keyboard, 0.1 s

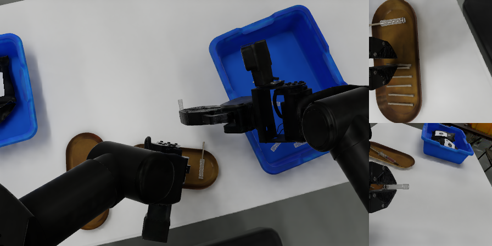R 5 913 191, -76 65 11, 63 67 39, 8. L -31 999 107, 3 98 19, -99 0 17, 12. Camera 1021, 0 98 19, 100 0 0

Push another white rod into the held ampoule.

R> x8 L> f1 x1
